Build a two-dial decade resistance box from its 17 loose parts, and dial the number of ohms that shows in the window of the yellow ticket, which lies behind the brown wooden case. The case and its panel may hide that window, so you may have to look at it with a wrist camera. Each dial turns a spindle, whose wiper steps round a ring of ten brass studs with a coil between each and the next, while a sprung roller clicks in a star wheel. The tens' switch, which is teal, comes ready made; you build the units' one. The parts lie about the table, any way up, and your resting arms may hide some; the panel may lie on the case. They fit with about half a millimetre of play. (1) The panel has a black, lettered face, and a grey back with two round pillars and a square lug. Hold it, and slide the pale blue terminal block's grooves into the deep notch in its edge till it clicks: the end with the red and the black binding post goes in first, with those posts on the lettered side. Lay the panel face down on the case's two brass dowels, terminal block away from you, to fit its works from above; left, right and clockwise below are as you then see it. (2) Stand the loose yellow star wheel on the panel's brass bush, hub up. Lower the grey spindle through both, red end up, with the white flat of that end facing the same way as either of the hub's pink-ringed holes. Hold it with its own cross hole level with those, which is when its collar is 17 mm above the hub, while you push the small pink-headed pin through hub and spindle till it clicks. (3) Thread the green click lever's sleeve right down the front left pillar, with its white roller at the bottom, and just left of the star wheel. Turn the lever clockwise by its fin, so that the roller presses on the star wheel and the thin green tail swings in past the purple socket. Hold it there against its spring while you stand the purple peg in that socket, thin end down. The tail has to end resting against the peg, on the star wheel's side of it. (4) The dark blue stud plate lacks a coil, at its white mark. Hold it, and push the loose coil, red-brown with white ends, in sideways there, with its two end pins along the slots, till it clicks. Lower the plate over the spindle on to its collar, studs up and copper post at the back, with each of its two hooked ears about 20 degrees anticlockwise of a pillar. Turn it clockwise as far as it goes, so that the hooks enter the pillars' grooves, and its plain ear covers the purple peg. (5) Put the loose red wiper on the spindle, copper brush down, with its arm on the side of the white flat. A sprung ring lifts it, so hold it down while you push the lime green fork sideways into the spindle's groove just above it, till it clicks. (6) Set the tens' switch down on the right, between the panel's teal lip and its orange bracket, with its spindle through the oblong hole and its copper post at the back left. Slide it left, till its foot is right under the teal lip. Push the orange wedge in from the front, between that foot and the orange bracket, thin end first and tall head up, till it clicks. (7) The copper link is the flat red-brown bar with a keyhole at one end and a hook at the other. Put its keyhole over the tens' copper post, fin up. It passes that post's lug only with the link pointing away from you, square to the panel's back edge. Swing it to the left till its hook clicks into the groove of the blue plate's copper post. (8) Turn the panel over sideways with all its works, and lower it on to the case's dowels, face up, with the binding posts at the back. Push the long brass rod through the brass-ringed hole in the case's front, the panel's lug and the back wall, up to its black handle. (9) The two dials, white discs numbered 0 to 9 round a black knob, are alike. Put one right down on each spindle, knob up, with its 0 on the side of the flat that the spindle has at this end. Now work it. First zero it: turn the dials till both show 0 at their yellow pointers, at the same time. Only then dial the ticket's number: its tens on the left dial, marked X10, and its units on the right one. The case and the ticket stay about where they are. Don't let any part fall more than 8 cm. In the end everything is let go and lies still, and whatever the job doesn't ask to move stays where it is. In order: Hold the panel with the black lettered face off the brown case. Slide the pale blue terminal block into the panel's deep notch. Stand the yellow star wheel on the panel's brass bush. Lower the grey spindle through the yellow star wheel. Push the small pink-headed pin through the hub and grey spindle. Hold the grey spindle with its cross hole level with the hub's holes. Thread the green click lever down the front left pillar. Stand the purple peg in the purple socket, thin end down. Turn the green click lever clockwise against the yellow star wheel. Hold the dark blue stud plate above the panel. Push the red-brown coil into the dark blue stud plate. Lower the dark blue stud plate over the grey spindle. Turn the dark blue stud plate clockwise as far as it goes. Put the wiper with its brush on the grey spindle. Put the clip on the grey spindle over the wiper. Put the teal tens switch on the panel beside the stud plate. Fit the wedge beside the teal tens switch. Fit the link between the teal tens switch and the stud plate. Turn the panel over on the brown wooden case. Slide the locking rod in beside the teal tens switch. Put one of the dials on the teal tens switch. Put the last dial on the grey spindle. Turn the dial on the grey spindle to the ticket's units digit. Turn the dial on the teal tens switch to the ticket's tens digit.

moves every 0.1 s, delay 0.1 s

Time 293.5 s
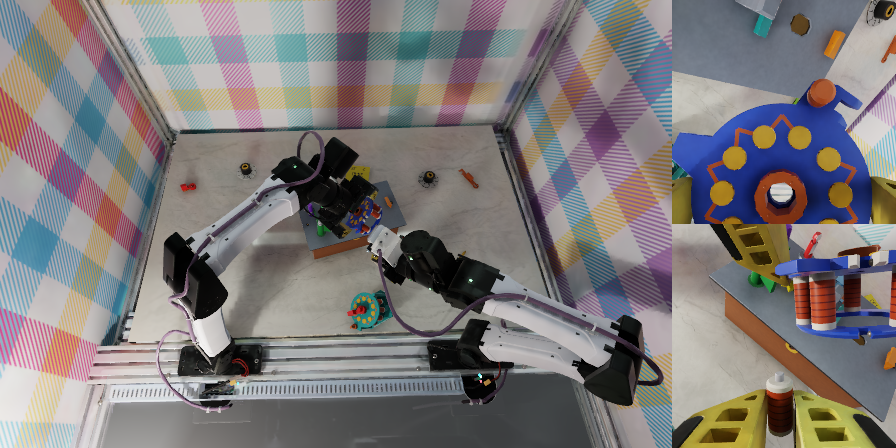C560 R523691346445558561556470578012 L515685364553583518558449564084

R490470518511500508490 L489521494492494513490
R490474515509500507490 L489521494493495512490
R490478512507499506490 L489521494494495512490
R491482512506499506490 L489521494494495513490
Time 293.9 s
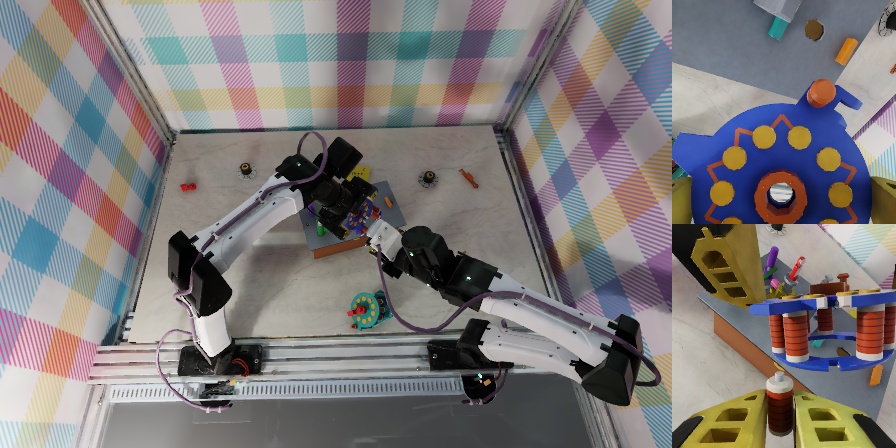C560 R522689349444553564557468576012 L514686364548586517557454569084

R491484512506499505490 L490520494494495513490
R491484510506499505490 L490519495494496512490
R491485507505498505490 L488520494494496512490
R493484506505498505490 L488520493494496512490
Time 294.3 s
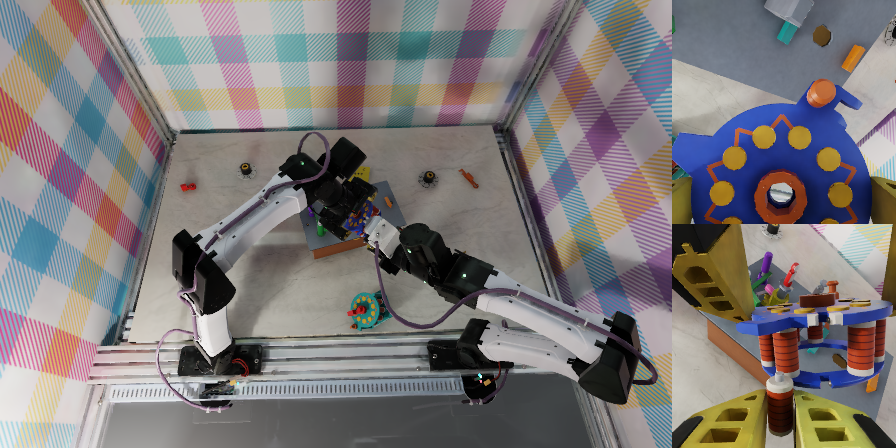C560 R521689351445551566558467575012 L514686364545588517556458571084

R494485505504498505490 L489520492494497511490
R494486504504498504490 L490520492494498511490
R494486504504498504490 L490520493495499510490
R494487504504499504490 L491519493495499510490
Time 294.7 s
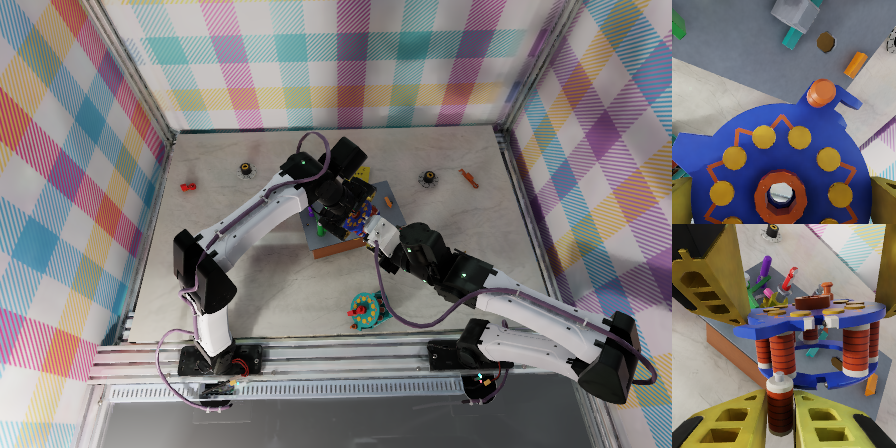C560 R520688352444550566558467574012 L513686364543589518555459573084

R495488503503499504490 L491520492495499510490
R496490502502499503490 L493517493495500508490
R498494500 L494511495497500505490
R499497499 L495504500499499503490
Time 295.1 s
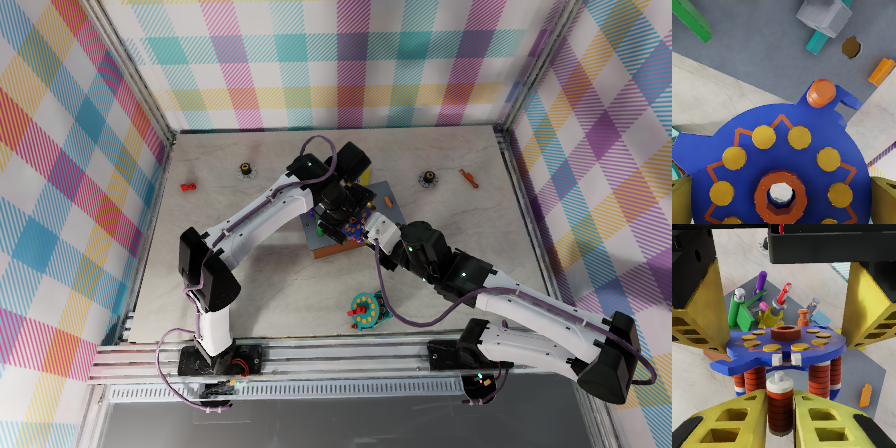C560 R519686353442547567559466574012 L513691362537592514557466574084

R500497499 L496501501
R500497499 L497500502
R500498499 L499500502
hold
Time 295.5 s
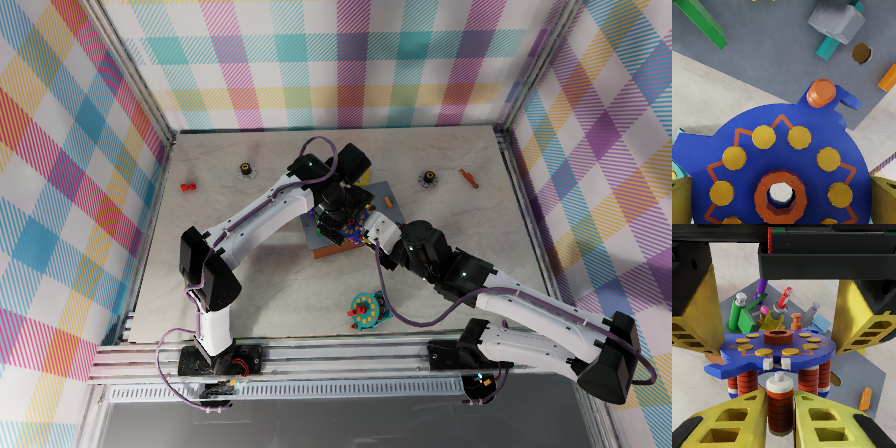C560 R519685353442546567559467574012 L512691361535593513558468575084

R501502499
R501503499
R501503499
R501503499
R501503499
R500505497
R499507496
R499507499
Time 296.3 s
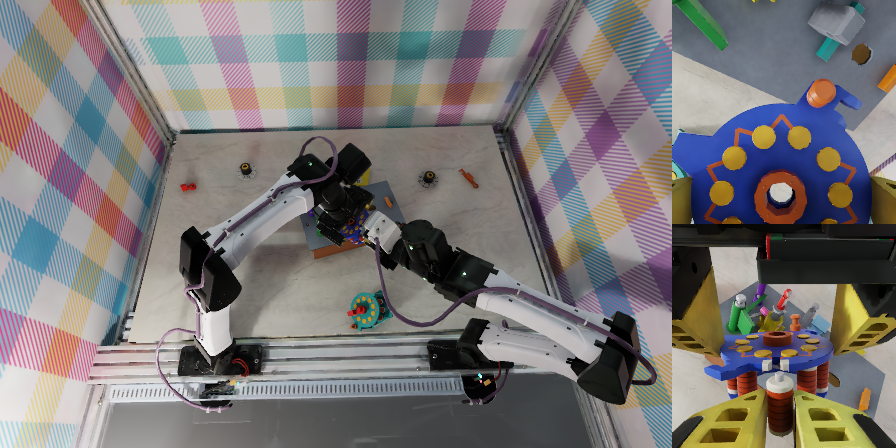C560 R519684353442546567559467574012 L511691361535593513558468575084

R500508501
R499509502
R499509503
R499508502
R499506502
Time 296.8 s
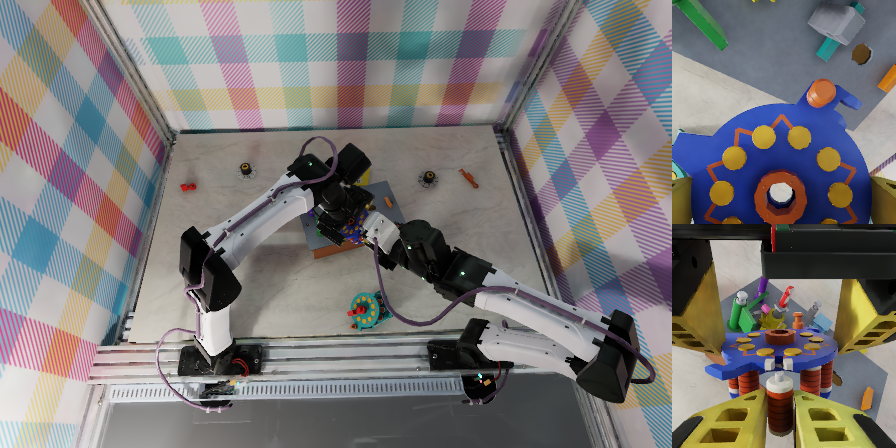C560 R519686353442547567558467574012 L511691361535593513558468575084

R499505501
R499505501
R499505501
R499504501
R499505501
R500505501
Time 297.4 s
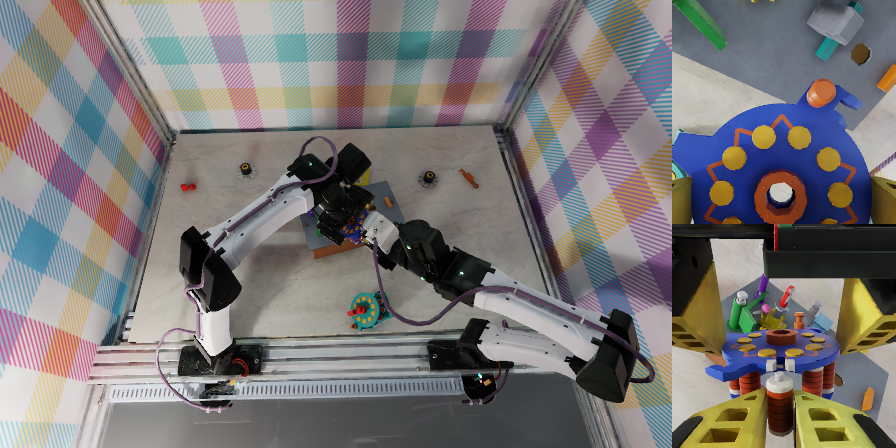C560 R518686353442547567558467574012 L512691361535593514558467575084

R500504500
hold
hold
hold
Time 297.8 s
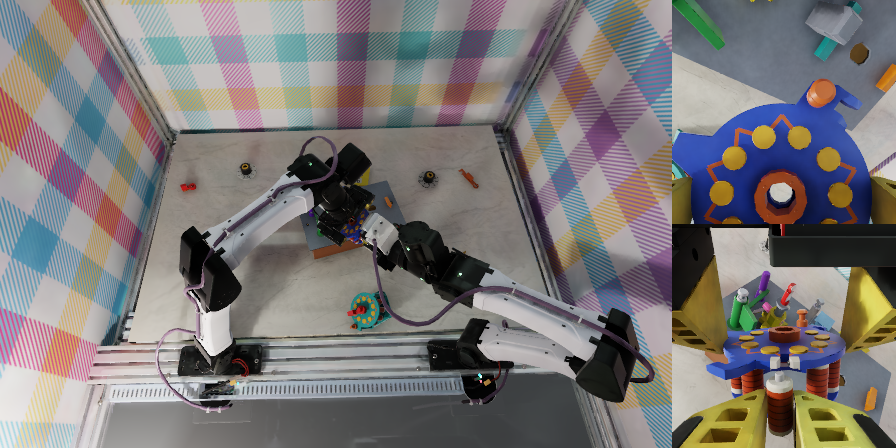C560 R518687353442547567558467574012 L512691361535593514558467575084

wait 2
R501498498
R502496495
R502496498500501499490
R503496500
R503497501
R502498502
R502498502
R501498501
R501498500
R501498500
R501498500
R501498500
R501498500
R501498500
R501498500
R501497501
R500497501
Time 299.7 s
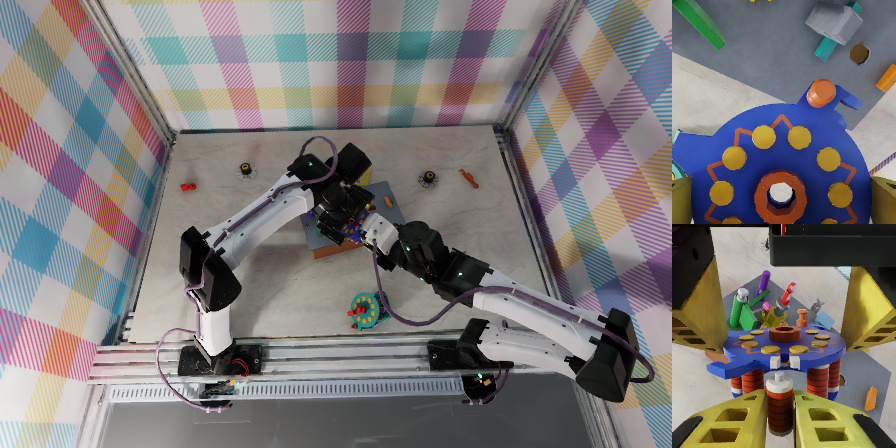C560 R518687353442547567558467574012 L512691361535593514558467575084

hold
hold
hold
hold
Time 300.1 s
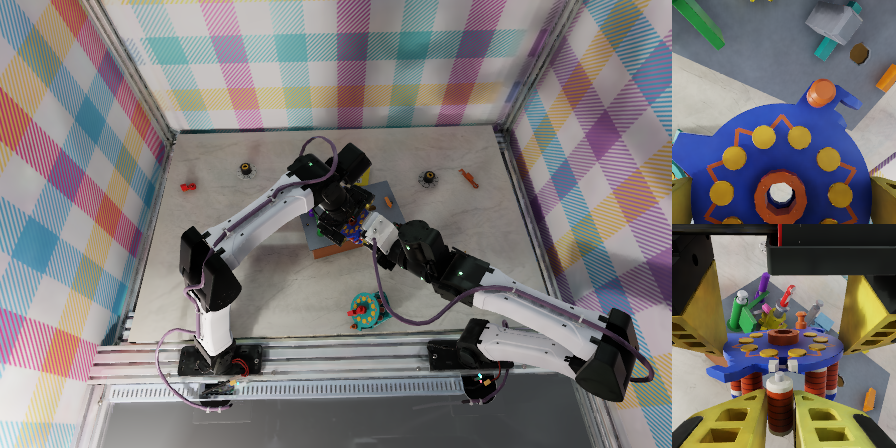C560 R518686354442547567558467574012 L512691361535593514558467575084

hold
R501499501
R502499502
R501499501
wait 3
R501500502
R500502503
R499503504
R497503504500500500490
R496503504
R496503505
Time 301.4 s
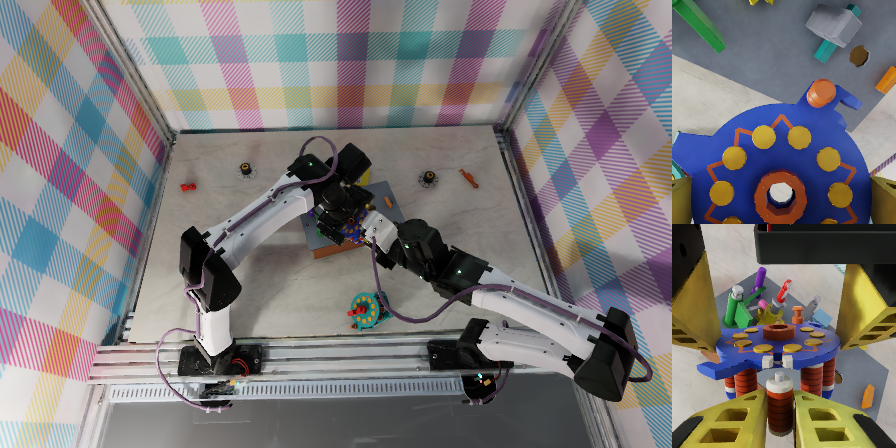C560 R519687354444548567559466574012 L511691362534593514558467575084

R495503506
R495503506 L501499499
R495504505 L502499498
R496505504 L502499497
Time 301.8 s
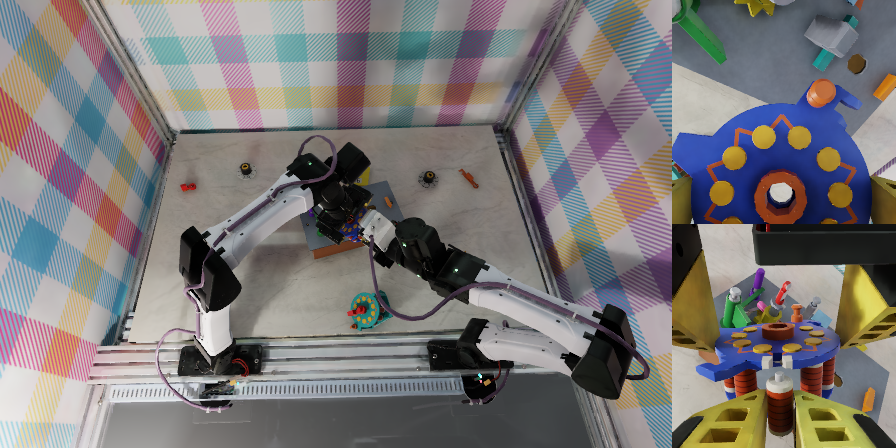C560 R518688356444548567559466573012 L510692363533593516557467575084

R496504503 L503499496
R497504503 L503499496
R497504502 L504499495
R497504502 L504499495
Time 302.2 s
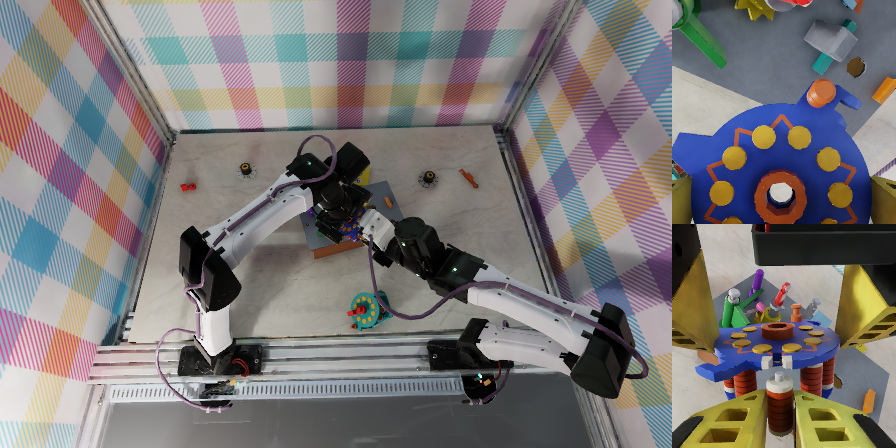C560 R518688356444548567559466573012 L510692363533593516557467575084

R497504502 L504499496
R497504502 L504499495
R498504501 L504498495498502498490
R498504500 L505498494498502498490
R499503500 L505498494498502498490
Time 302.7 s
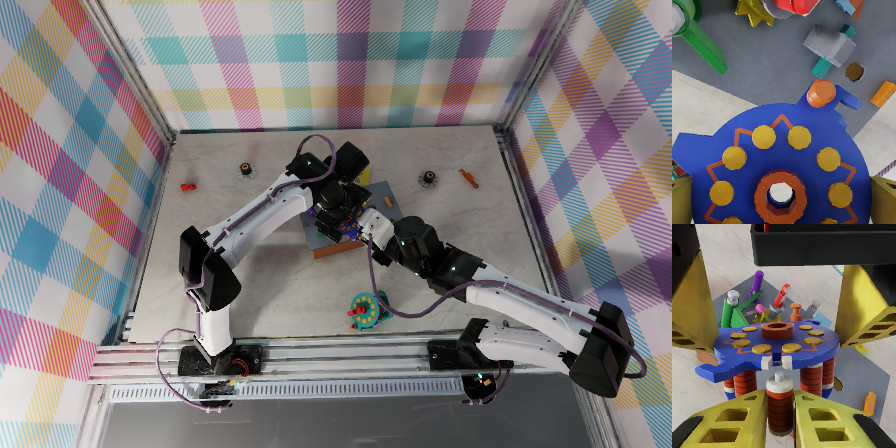C560 R517688357443547567559466573012 L510692364532593517556467576084

R499503500 L505498494498502498490
R499503500 L505498494498502498490
R499503500 L505498494498502498490
R499503500 L505498494498502498490
R499503500 L505498494498502498490
R499503500 L505498494498502498490
R499503500 L505498494498502498490
R499503500 L505498494498502498490
R500501498 L505498494498502498490
R501500496 L505498494498502498490
R502498495 L505498494498502498490
R503496493 L505498494498502498490
R504495492 L505498494498502498490
R504494491 L504498495499502498490
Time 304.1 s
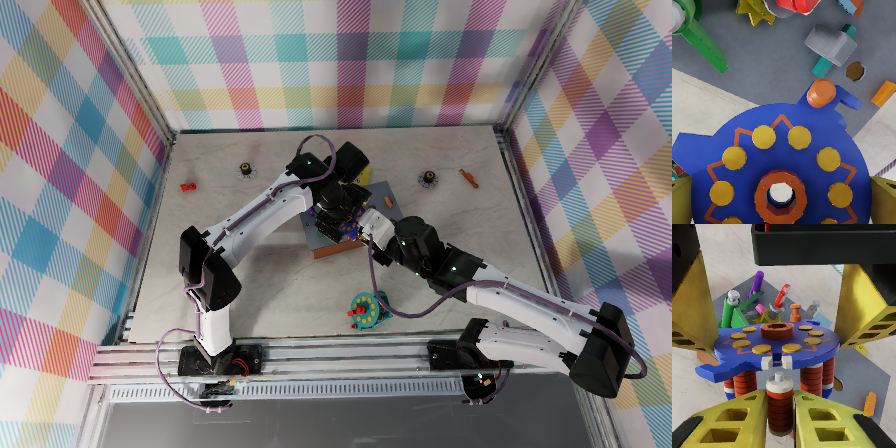C560 R517688356443547567559466574012 L510692363533593516556467576084

R504494493 L503499496
R503495494 L501499497
R502495496 L500499498
R502496496
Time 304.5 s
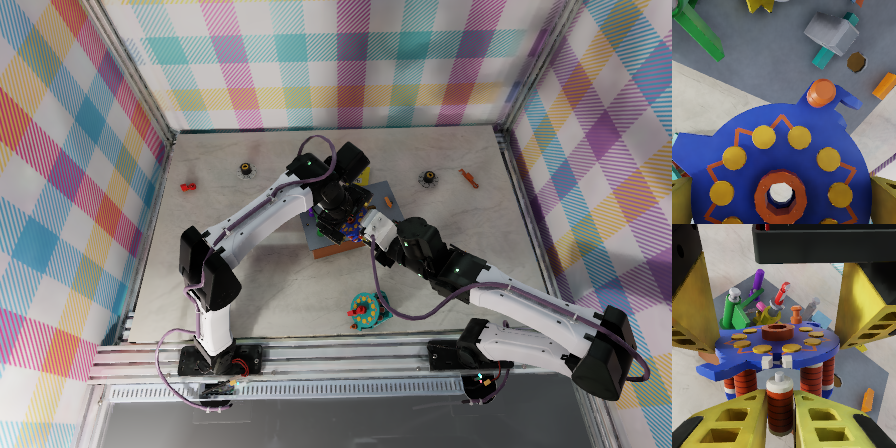C560 R518687356443548567559466574012 L511692363535593515556467576084

R502496496
R502495496
R502496497
R502495497
R502496497
R501496496
R501496496
R501495496
R502496497
R501494496
R501493496
R501492495
R501491495
R501490495
R501490496 L499499501
